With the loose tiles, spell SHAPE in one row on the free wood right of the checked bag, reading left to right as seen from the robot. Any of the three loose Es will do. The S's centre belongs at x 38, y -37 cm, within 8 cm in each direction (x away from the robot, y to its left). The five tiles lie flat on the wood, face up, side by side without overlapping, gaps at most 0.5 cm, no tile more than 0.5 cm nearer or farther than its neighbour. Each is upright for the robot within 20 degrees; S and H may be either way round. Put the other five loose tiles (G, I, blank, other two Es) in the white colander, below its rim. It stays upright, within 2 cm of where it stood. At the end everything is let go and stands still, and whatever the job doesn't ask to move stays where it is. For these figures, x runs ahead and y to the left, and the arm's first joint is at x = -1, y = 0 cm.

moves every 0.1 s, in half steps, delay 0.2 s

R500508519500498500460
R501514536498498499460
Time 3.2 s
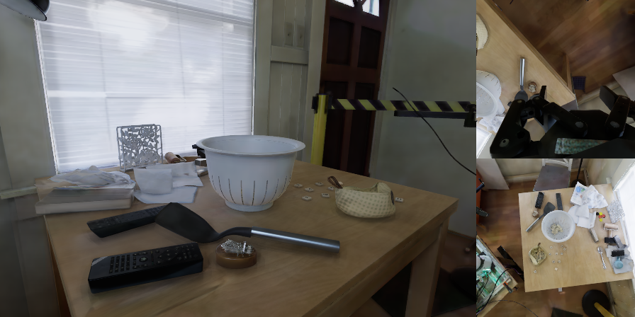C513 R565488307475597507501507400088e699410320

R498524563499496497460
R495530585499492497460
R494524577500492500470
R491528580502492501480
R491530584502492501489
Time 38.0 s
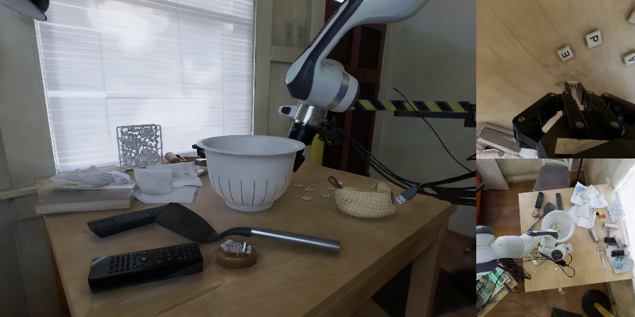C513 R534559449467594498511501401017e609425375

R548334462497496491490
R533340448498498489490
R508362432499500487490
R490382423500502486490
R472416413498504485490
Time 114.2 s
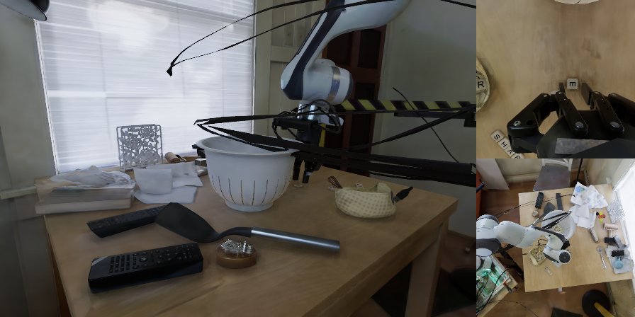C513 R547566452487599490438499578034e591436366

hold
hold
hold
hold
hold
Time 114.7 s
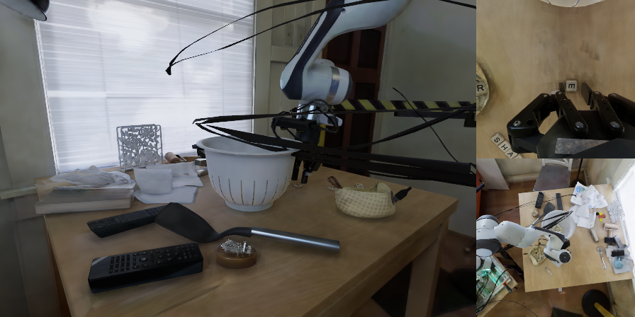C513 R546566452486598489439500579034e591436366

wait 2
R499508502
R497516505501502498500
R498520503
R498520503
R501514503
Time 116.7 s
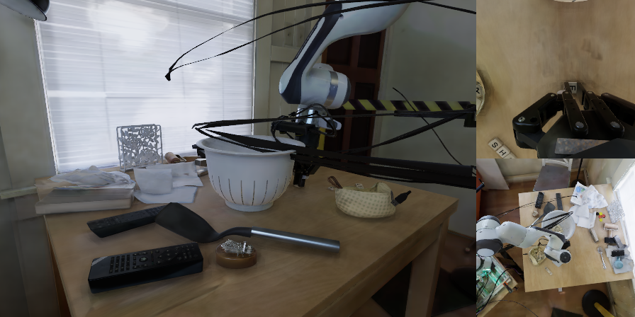C513 R546569452486598489440500580017e590438367

R506470502500500500483
R509456501
R530446505500492500490
R551442506498482499490
R579448506497470498490
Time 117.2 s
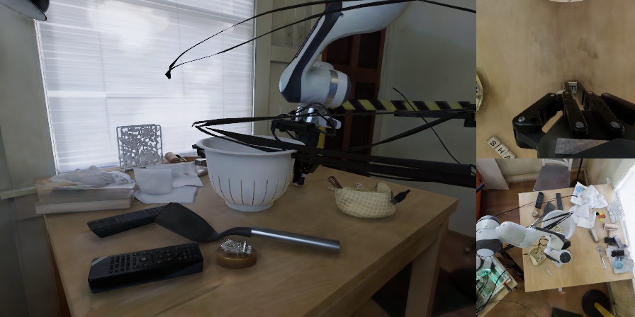C513 R546566454485599491440498580017e591437367

R600454503495462497490
R594462494492464497490
R596468491492462497490
R597472489492458497490
R596476488493458496490
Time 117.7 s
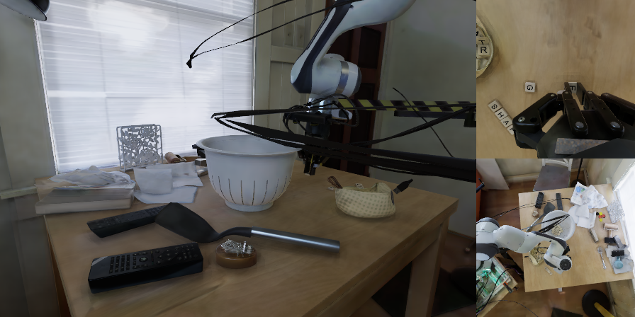C513 R558561460487599490428497569017e595433369

R602480489493458496490
R606482490493456496490
R600484488492458497490
R600490488492458497490
R594494487492458497490
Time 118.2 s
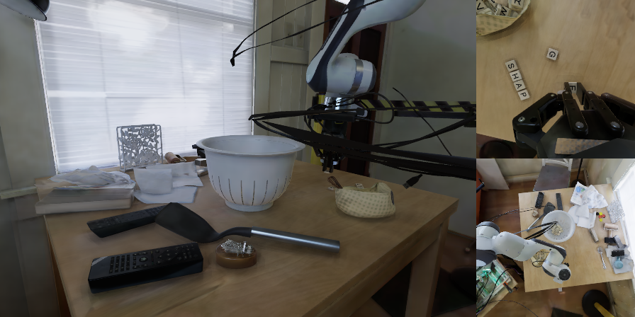C513 R574561463491599488414498551017e600431373

R584496485492462497490
R559494478494472498490
R548498476494476498490
R540502475494478498490
R538504477495480497490
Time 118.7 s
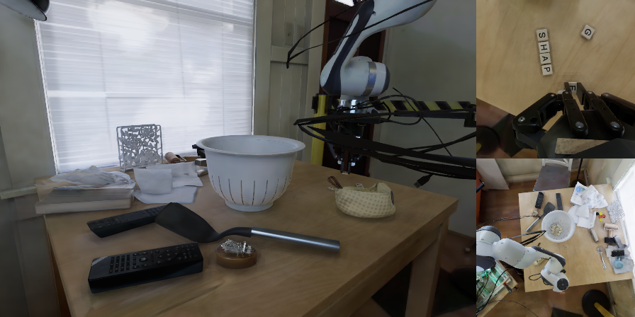C513 R587563466493599486406498535017e604431376

R537504479495482497490
R535504482495484497490e520488506
R531502484497486498490e518488505
R525504483498488496490
R521504482499490497490
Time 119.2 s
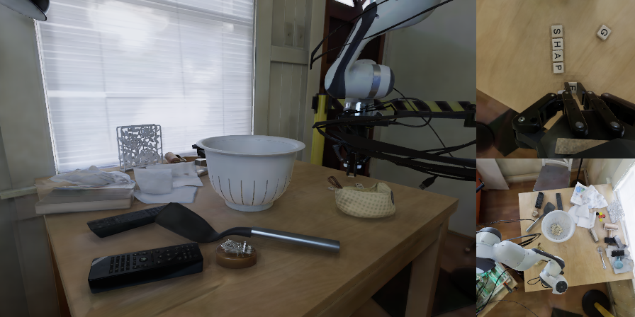C513 R591565464494598484404499529017e605431378

R517506480499492497490
R516508479498492496490
R516504482498492496490
R516500486499492497490
R516498489499492497490
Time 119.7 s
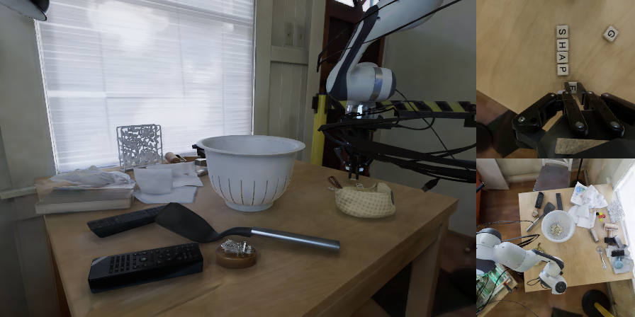C513 R592567463494598483404499528017e606431378

R516498489499494497490
R516496489499494497490
R516496489499494497490
R514496490499494497490
R510494492
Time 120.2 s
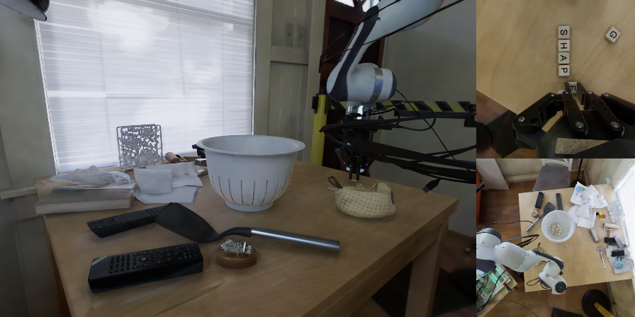C513 R593567463495598483404499526017e606431378

R504492493
R500490496
R498492496
R498496499
hold
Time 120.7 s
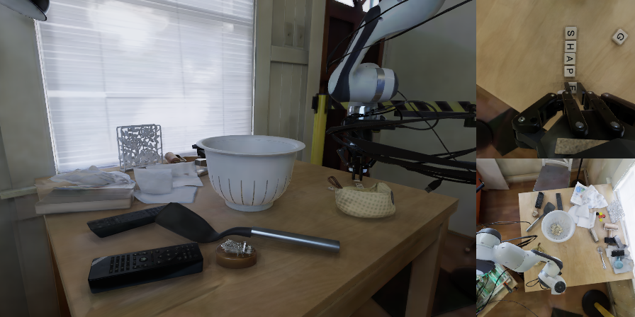C513 R594567462496598483403500524017e606430378

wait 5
R500508500
R500514500
R501516498
R502516497
R505514496
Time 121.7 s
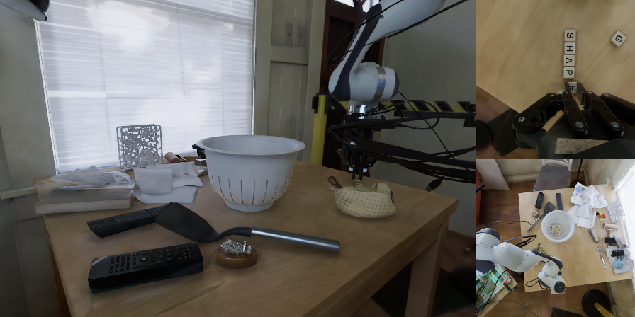C513 R594567461495598483403500524017e607430378

R503512495
R503510495
R500508496
R499506497
R498504499
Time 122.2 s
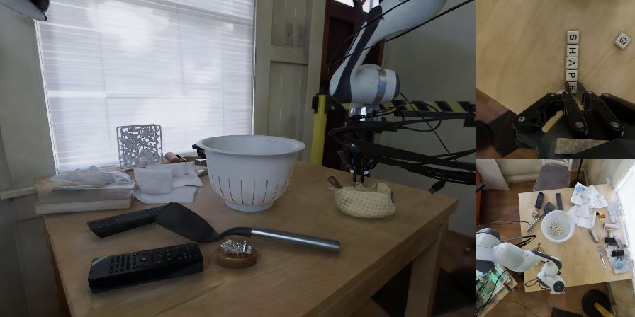C513 R595568460496598483403500524017e607430378

hold
hold
hold
hold
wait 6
R503502502
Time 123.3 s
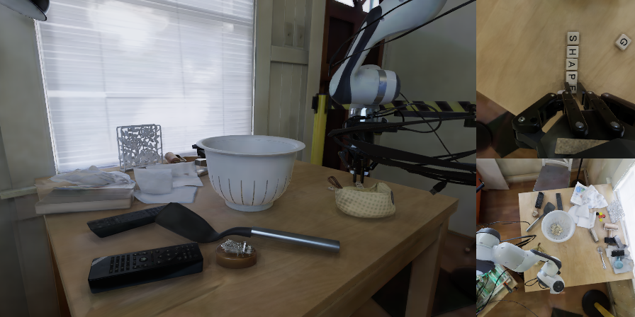C513 R594568459495598483403500524017e606430378

R503502502
R503502502
hold
hold
hold
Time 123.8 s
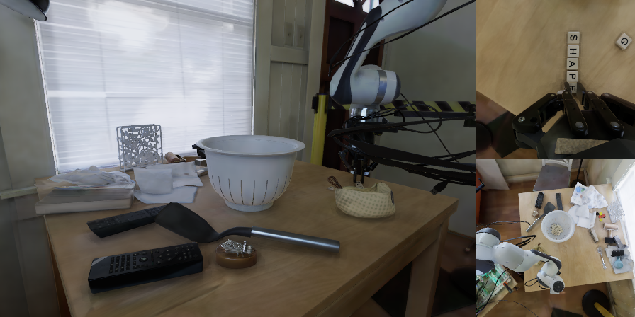C513 R595569460495598483403500525017e606430378

hold
R499498502500500500523
R499498502500500500523
R499488502500500500523
R499478502500500500514
R497464501500500500506
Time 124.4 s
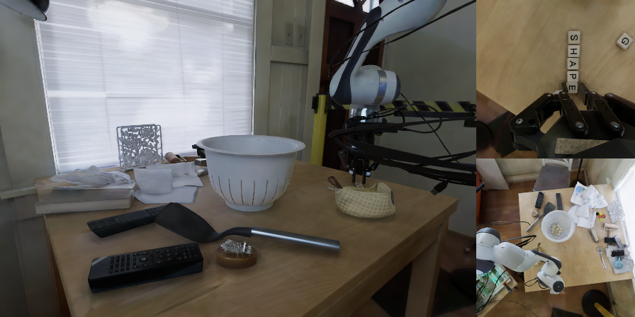C513 R595569460496598483403500524035e606430377

R496450500
R485444490500508500500
R476444478500516500500
R463454462501528498495
R451464450502538497495
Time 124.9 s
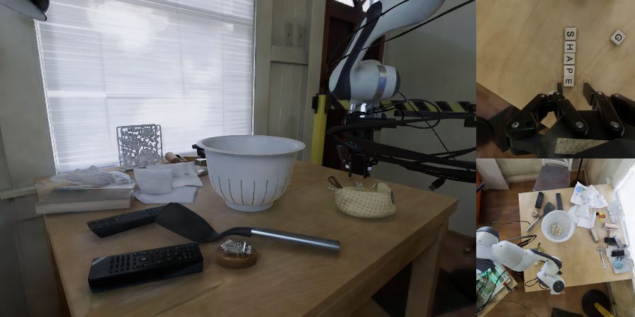C513 R593564462496599486404499526041e605428375

R443476444506546494500
R437486443510552495500
R435494442510554495500
R437500443510554495500
R459496457507540497500
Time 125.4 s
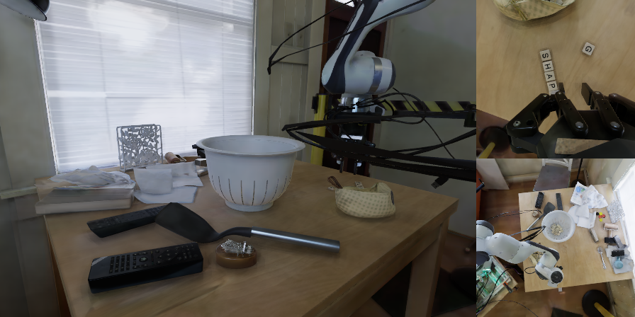C513 R582561455496600493413500550035e602424367

R467498462505538496500
R474500469505536496500
R475502472504534498500
R476508475502528497500
R481510478502524497500
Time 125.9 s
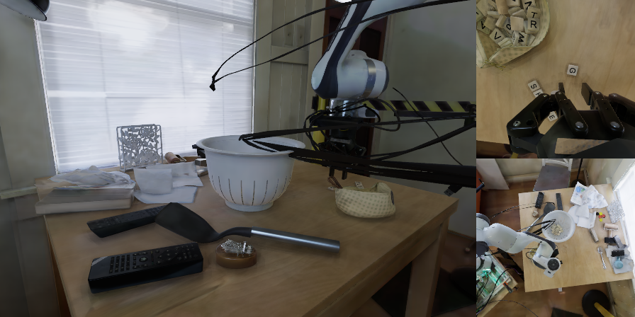C513 R574562449498600498427500568035e597424360

R486512484502520497500
R489514488502518497500
R494510491501514498500
R497512493501510498500
R500516496501508498500
